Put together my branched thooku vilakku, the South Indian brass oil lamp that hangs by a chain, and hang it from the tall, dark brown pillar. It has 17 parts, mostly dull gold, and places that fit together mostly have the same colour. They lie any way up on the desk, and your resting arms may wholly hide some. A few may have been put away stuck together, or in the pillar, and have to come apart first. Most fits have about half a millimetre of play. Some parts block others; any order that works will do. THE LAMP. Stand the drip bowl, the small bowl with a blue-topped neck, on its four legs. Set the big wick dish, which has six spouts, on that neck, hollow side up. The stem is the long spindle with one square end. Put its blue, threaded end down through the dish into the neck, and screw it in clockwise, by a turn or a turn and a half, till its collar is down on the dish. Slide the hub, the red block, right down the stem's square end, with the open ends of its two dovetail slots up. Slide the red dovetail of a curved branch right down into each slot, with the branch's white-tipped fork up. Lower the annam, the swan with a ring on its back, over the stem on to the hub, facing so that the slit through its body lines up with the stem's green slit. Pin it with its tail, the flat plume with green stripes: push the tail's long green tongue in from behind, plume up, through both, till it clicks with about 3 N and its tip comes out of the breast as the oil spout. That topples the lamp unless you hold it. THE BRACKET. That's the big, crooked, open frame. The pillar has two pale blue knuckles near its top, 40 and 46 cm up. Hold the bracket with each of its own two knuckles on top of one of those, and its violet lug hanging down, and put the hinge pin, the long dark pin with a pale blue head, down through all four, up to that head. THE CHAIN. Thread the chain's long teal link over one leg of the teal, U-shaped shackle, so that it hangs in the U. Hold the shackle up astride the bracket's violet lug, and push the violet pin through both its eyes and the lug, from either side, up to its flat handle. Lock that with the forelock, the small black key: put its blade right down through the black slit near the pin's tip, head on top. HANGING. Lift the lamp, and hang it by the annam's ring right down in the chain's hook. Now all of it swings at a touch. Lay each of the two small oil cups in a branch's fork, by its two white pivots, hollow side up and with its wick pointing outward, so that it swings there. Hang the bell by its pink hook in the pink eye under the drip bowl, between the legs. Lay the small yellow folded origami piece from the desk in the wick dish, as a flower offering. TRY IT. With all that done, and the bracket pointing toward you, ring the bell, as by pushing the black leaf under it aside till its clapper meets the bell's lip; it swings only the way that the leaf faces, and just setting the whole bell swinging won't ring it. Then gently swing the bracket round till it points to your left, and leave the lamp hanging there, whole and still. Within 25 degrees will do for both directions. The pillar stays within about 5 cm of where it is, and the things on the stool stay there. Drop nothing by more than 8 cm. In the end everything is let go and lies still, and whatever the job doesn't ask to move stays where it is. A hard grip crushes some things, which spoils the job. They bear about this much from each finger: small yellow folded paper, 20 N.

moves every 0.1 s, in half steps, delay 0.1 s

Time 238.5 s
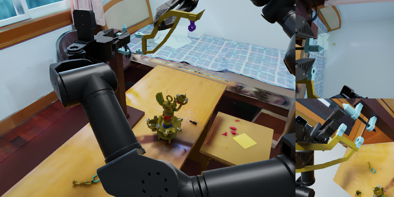C537 R506559423433544440574547452015e626558475 L476569434527508596596500473045e506595311

R499504503
R499504503
R499504503
hold
hold
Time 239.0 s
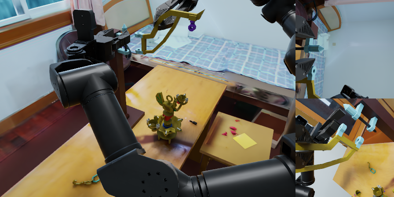C537 R506559423433544440574547452015e626558475 L476569434527508596596500473045e506595312

hold
L505502520500500500486
L512502535500500500486
L514504538500500500489
L506506529
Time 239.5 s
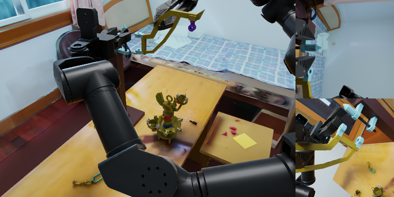C537 R506559423433544440574547452015e626558475 L478569440527508596596500473032e506595315

L503506524
L503506520
L503504517
L502504515
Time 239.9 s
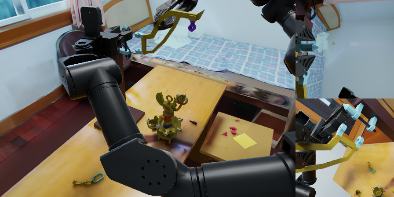C537 R506559423433544440574547452015e626558475 L479569443527508596596500473032e506595318

L502504515
L503504517
L502504515
L501504509500500500481
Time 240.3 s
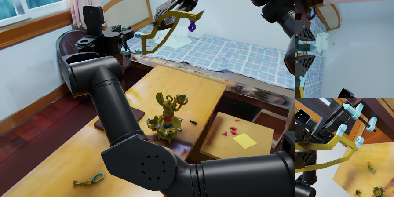C537 R506559423433544440574547452015e626558475 L480569446527508596596500473030e506595319

L498504504500500500481
L498504501498500501485
L499504503498500501494
L499504503500500500495
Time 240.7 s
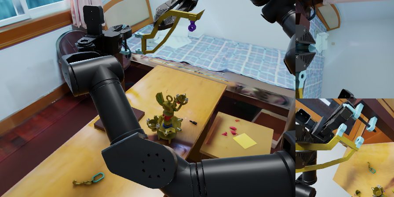C537 R506559423433544440574547452015e626558475 L479569446527508596596500473018e506595320

L501504502500500500495
L501504502500500500505
L501504502
L500504500
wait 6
L500490500
L500478500
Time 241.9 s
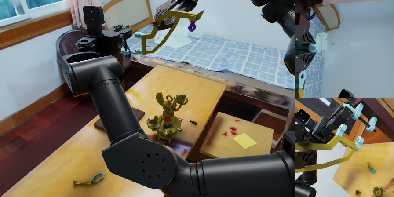C537 R506559423433544440574547452015e626558475 L479569446527508596596500473018e506594320

L501464502
L500454500
L502432499504500502490
L502420499
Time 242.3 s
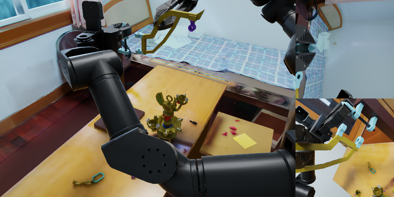C537 R506559423433544440574547452015e626558475 L479565446527511596596498473018e506589322

L502410499507500503490
L502408499508500502490
L500418496
L500426496
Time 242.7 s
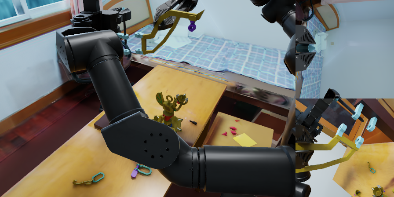C537 R506559423433544440574547452015e626558475 L479552447527509596596500473017e507582325

L500424496
L501424497
L499450498
L499476498
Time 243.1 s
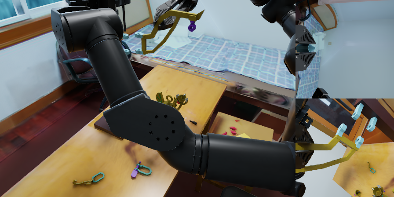C537 R506559423433544440574547452015e626558475 L480540447527508596596500473017e508576327

L498492497
L501492497
L501490497
L499492498
L499492498
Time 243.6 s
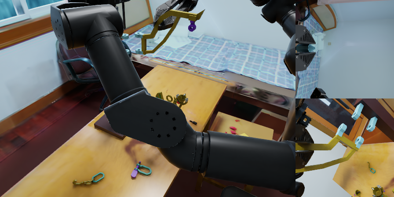C537 R506559423433544440574547452015e626558475 L479540446527508596596500473017e508574328

L501496497
hold
hold
hold
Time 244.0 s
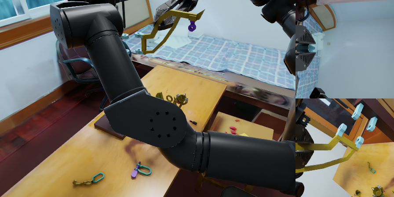C537 R506559423433544440574547452015e625558475 L479540446527508596596501473017e508574328

hold
R480500513
R462502523
R468506517
R475506513
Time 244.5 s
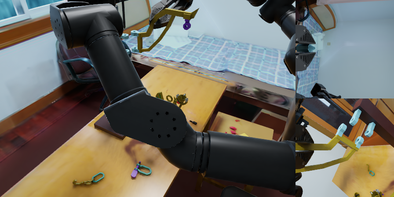C537 R501559427433544440574547452015e622558474 L479540446527507596596500473017e508574328

R475502513
R477504512
R487504506
R489502505
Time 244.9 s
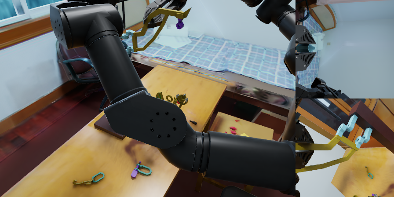C537 R497559429433544440574547452015e619558473 L479540446527507596596500473017e508574327

R487502506
R487504506
R489504505
R490504504
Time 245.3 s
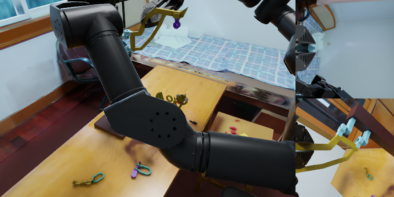C537 R495560431433544440574547452015e617558472 L479540446527507596596500473017e508574327

R488506503
R493506500
R497504499
hold
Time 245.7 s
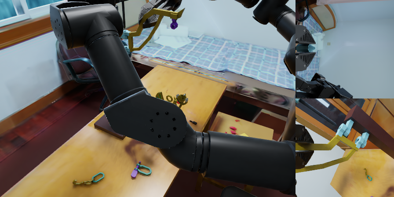C537 R494560431433544440574547452015e616558472 L479540446527507596596500473017e508574327

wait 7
R499502498
R499502498500498500490
hold
hold
hold
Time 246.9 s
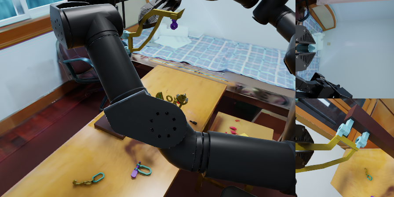C537 R494561431434544440575547452015e615558472 L479540446527507596596500473017e508574327

hold
L500510500500500500508
L500522500
L498526501
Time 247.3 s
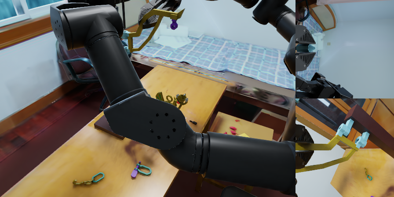C537 R494561431434544440575547452015e615558472 L479542446527508596596500473018e508576327

L501520502
L501516502
L500518500
L500526500
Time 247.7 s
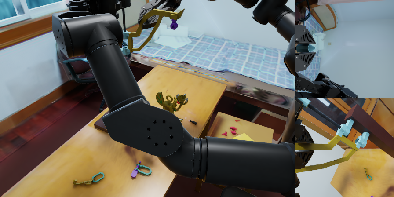C537 R494561431434544439575547452015e615558472 L479546446527508596596500473018e507580325

L500530500
L500540500
L499554503
L498568504495500499500
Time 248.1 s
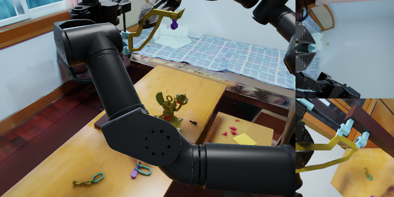C537 R494561431434544439575546453015e615558472 L479551446527506596596501473018e507584324

L499552503
L500536500
L499540503
L499534503
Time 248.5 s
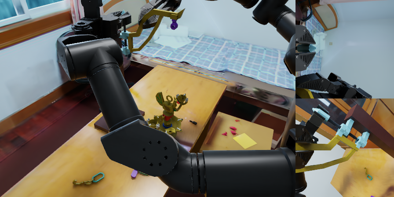C537 R494561431434544439575547452015e615558472 L479559446527507596596501473017e506589322

L499530503
L499528503
L499530503
L500530500
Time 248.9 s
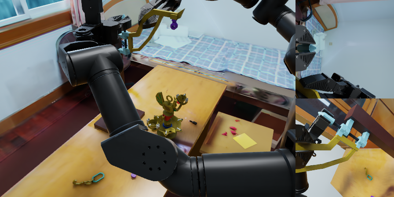C537 R494561431434544439575547452015e615558472 L479561446527506596596501473017e506591321

L500530500
L501532502
L499532503
L499526503
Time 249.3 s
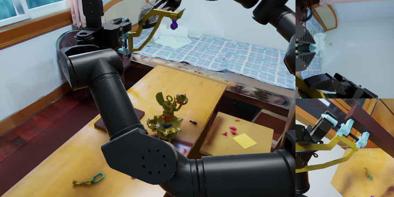C537 R494561431434544439575547452015e615558472 L479565446527506596596501473017e506593321

L501514502
L501512502
L500510500
L500508500
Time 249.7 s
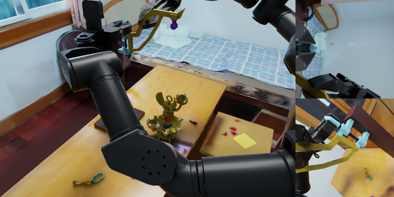C537 R494561431434544439575547452015e615558472 L479566446527507596596501473017e506593320

L500506500
hold
hold
hold
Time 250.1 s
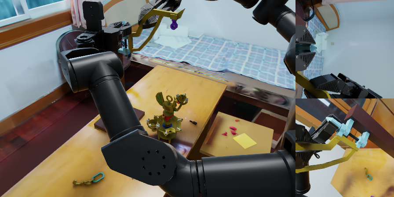C537 R494561431434544439575547452015e615558472 L479567446527508596596501473017e506593320

hold
R500500500500500500514 L500500500500498500514
R500500500500500500512 L500500500500500500512
R500500500500500500510 L500496500500500500509
L498494501
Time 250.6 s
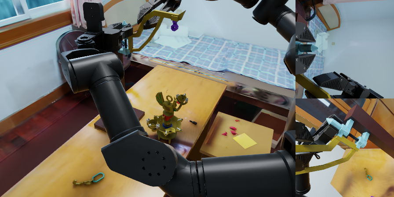C537 R494561431434544439574547452025e615558472 L479568446527508596596500473028e506593320

L501494502
L502496499
L500496500
R513492511 L496496482
R525484522 L490494464
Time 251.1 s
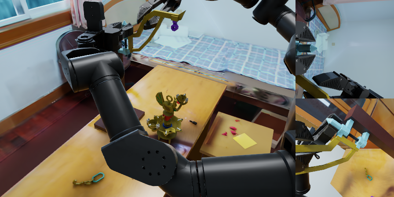C537 R495560432434544439575546453026e617558472 L479566444527508596596501473028e506593318

R529478529 L486496457
R526478524 L490500464
R523480519 L493500469
R520482514 L494500475
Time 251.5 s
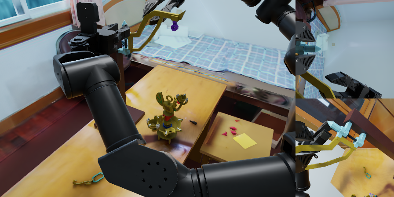C537 R499558437434545440575546452026e620558473 L477566437526508596596501473028e506593314

R516486511 L496500482
R512488509 L498500485
R512488509 L498500485
R512488509 L497500483
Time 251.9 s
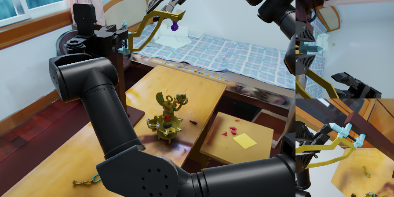C537 R502556439434545439575546452026e622557474 L476565434526508596596501473028e505594311

R512488512 L495502484
R510490508 L497500488
R505492504 L500502496
R504494502
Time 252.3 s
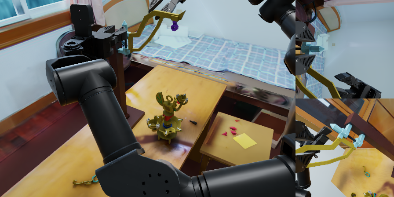C537 R503555440434544440575546452026e623557474 L475565432526508596596501474028e505594309

R503496501
R503496501
R503496501
R503496501
R502496499
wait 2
